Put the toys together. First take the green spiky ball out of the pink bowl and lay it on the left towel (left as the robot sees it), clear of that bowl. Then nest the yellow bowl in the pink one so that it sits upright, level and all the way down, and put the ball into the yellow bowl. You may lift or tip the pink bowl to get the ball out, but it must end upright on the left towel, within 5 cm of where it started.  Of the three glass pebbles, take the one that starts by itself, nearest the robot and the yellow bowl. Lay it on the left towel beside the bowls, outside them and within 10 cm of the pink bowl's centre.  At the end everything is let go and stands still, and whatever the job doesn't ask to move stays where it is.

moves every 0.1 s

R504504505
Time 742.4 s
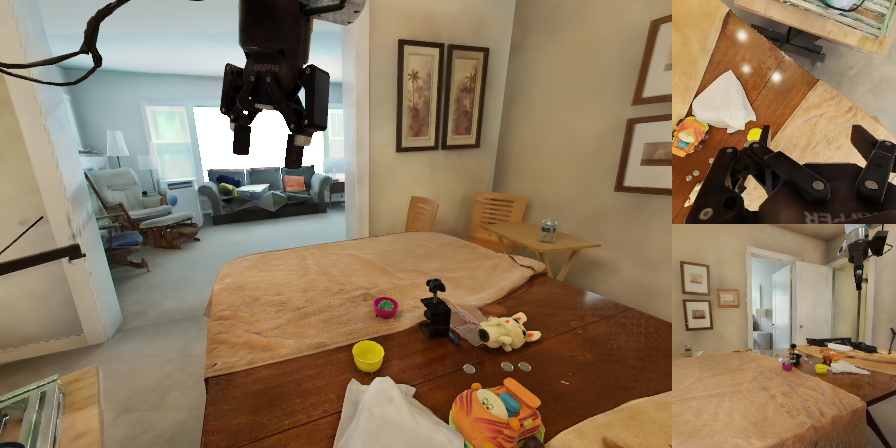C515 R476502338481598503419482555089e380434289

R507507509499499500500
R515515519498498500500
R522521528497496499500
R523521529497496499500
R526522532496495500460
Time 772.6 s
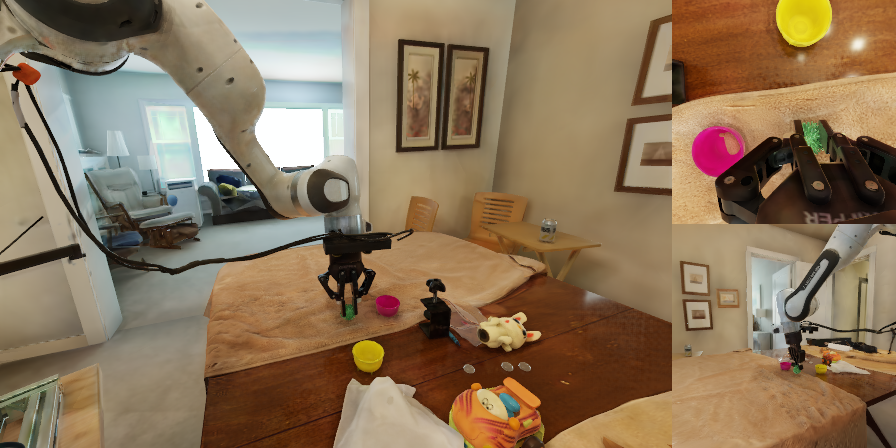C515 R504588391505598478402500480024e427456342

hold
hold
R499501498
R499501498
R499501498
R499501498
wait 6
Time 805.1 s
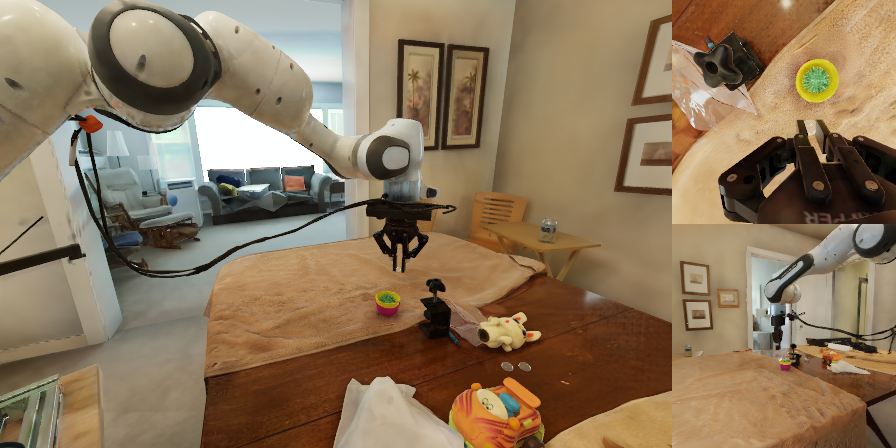C515 R537572412500600499407500538018e441474348

R505534518
R506538516
R507529514
R507527512502502499490
R506523511503502499490
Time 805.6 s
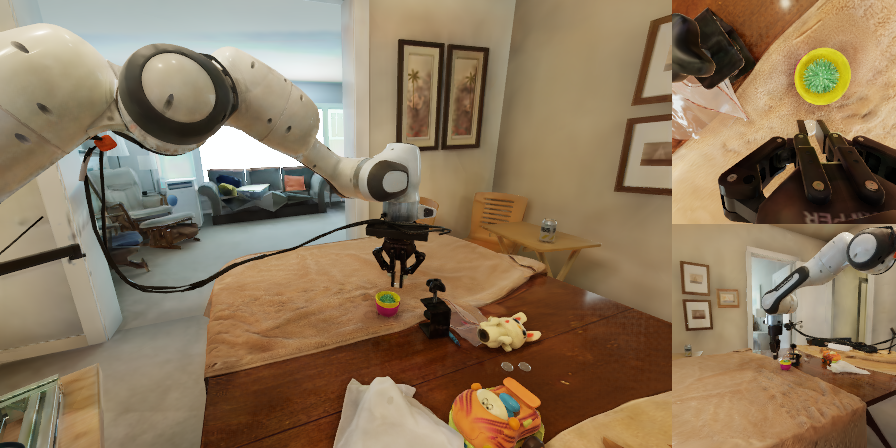C515 R537584415499600497407500538018e443482351

R506521510503502499490
R505518509503502499490
R505516509503502500490
R504513508503502500490
R504511508503502500490
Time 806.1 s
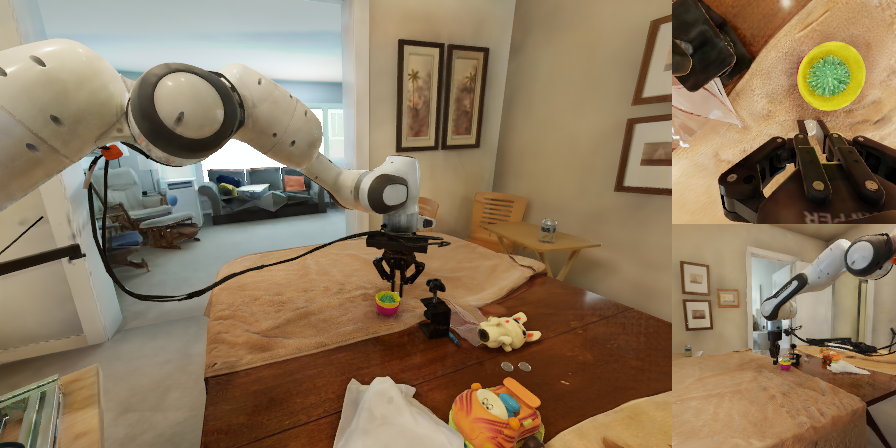C515 R537591415499600497407500538018e444486352

R504508508504502499490
R504507508504502499490
R504507508504502500490
R503507507503502500490
R503508507503502500490
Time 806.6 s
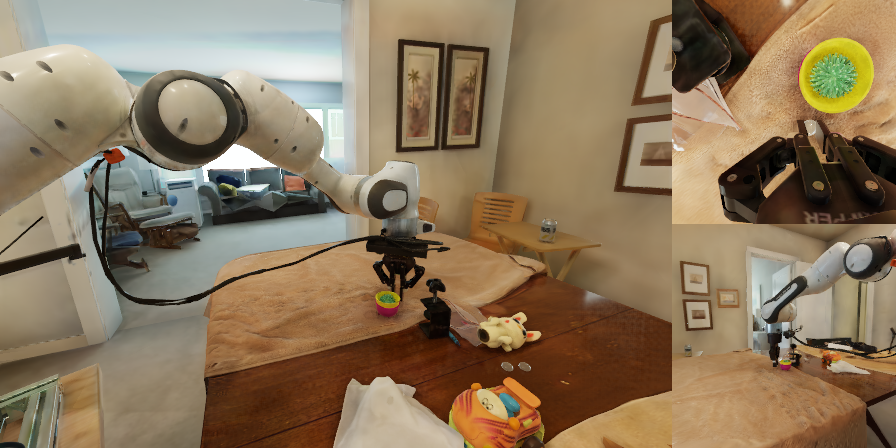C515 R537593415499600497407501537018e445488352

R504506507504503500490
R504503507504503500490
R504501507504502500490
R504500507504502500490
R504500507504502500490
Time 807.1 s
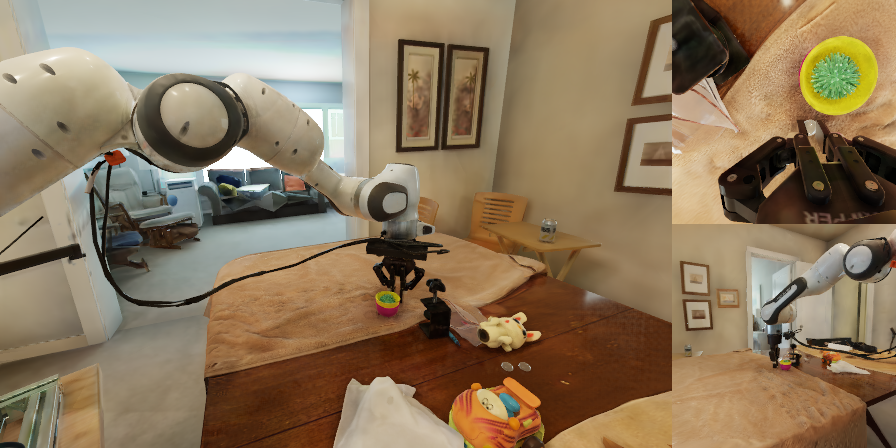C515 R537595416500600497407501538018e445488352

R503500507504502500490
R503500506503502500490
R502501504502502500490
R501501503
R500501502
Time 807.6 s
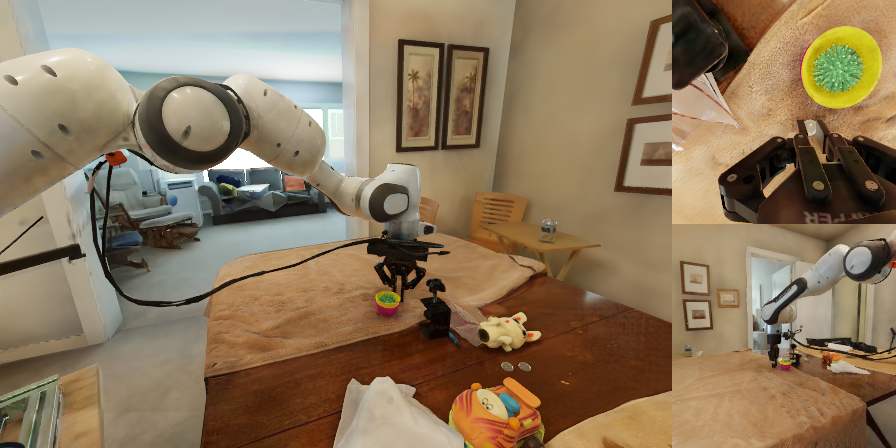C515 R538595417500600499408500539018e445489352

R499500502
hold
hold
R499499500500500501514
R499499500500500500514
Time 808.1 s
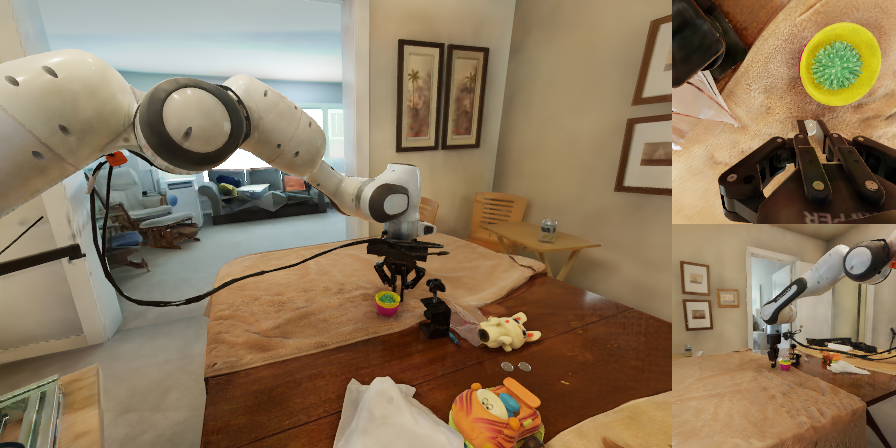C515 R538595418500600500408500540021e446489352

R499500499500500500514
R499500499500500500508
R499495499
R499490499
R499476498
R499463498
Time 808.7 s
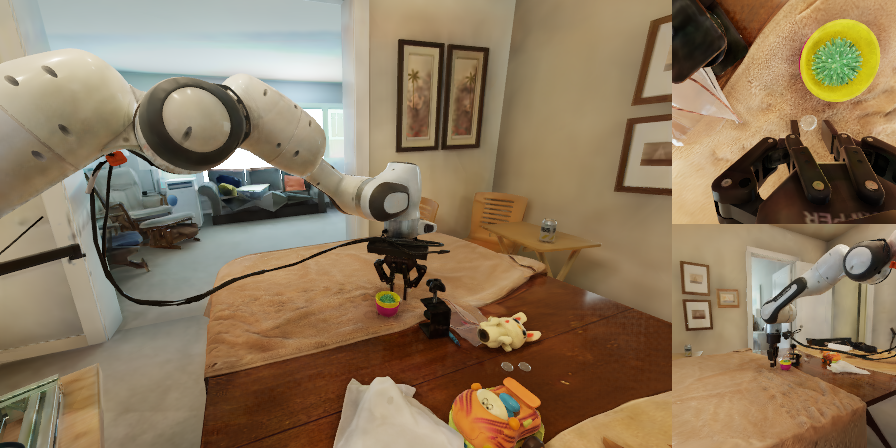C515 R539593418501600501408500540032e445488352

R497449497
R495439495
R493441493
R493447491498500502500
R492462490497500502500
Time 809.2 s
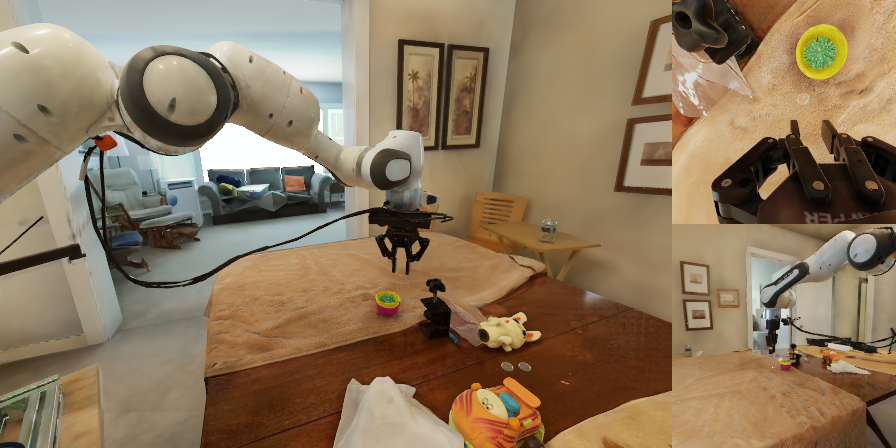C515 R540574420501600503408500540032e443482350

R493474490497500502500
R493486491497500502500
R494493491497500502500
R494496491497500502500
R495496492497500501500
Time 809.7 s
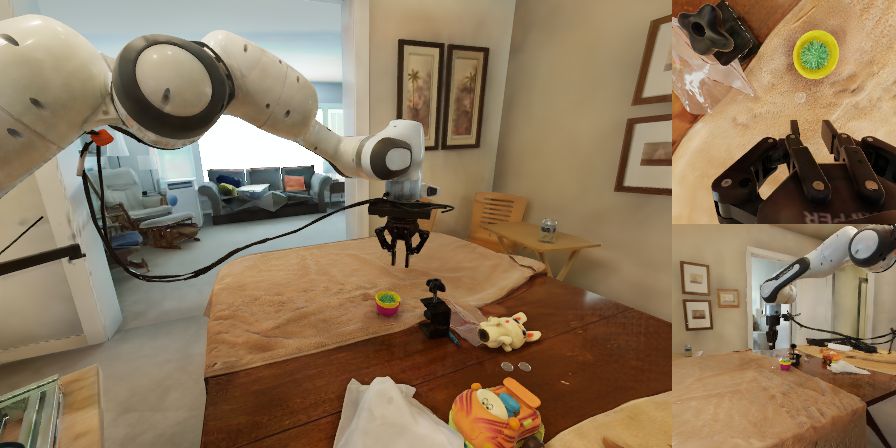C515 R539571419501600502408500540032e443480349

R495495492497500501500
R495495492
R496495493
R497495495
R498496496
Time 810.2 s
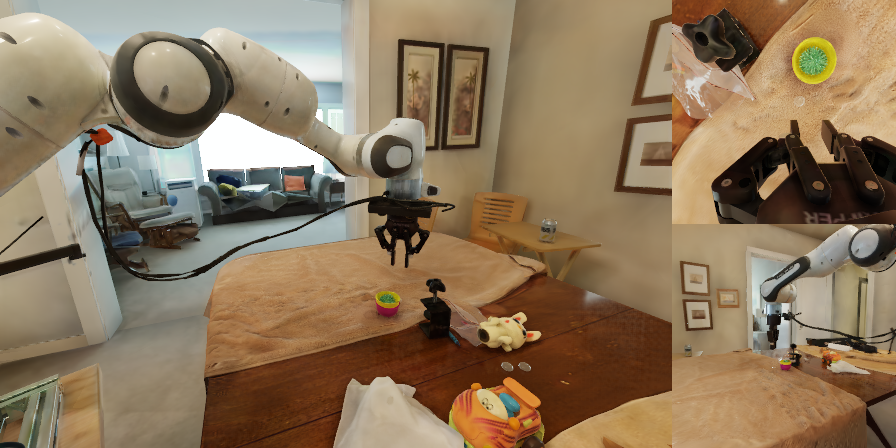C515 R539570418499600501408499540032e443479349

R498498498
R498500498
R499502498
R499502498
R500502498
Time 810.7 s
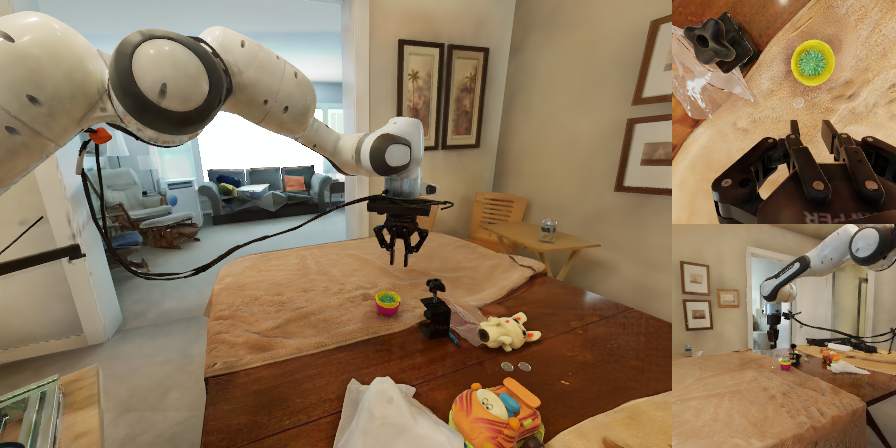C515 R538569417499600500408500540032e442479349

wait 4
R501500501
R501500501
R502500501
R502501502
R502501502
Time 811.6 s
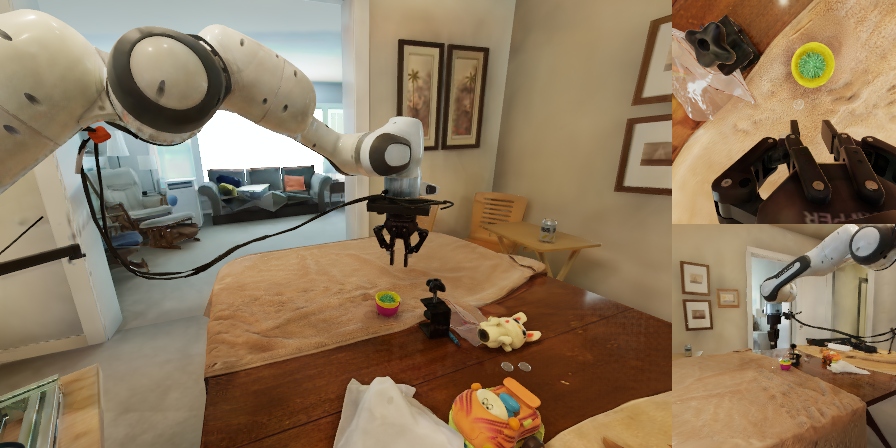C515 R538569417499600499408500540032e442478349

R501501502
hold
hold
hold
hold
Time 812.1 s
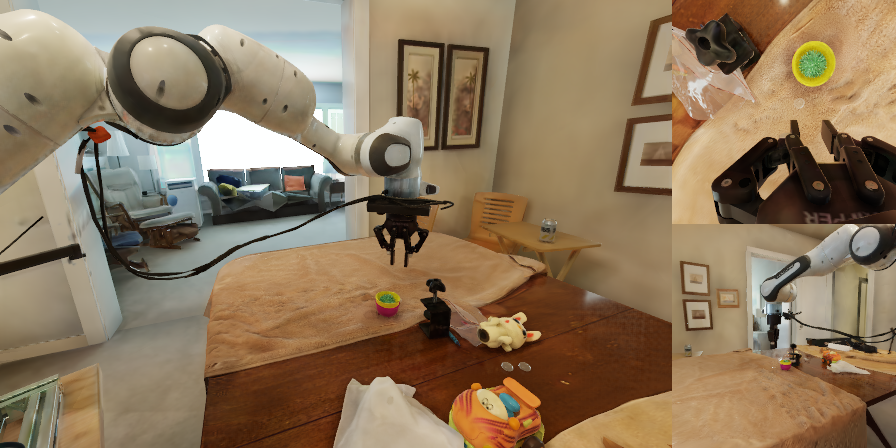C515 R538569417500600500408500540032e442478349

hold
hold
hold
hold
hold
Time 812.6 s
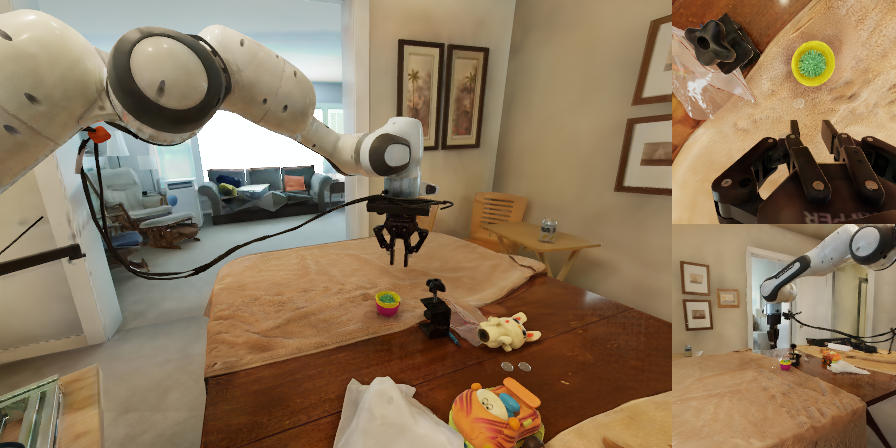C515 R538569417500600500408500540032e442478349

hold
hold
hold
hold
hold
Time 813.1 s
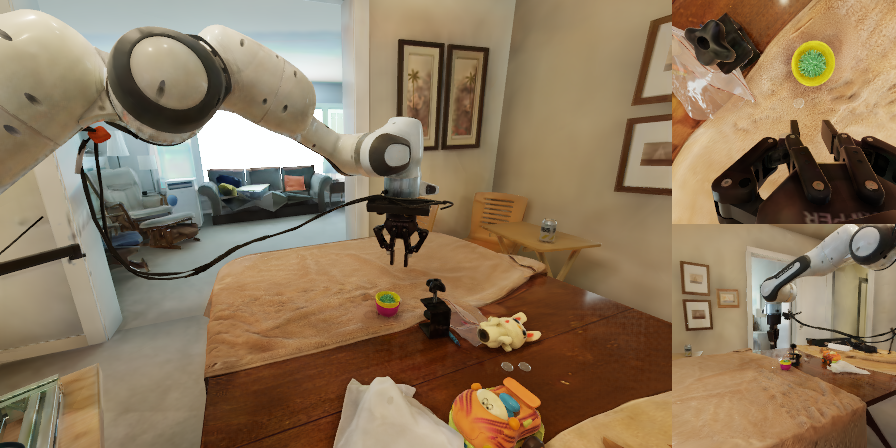C515 R538569417500600500408500540032e442478349

done
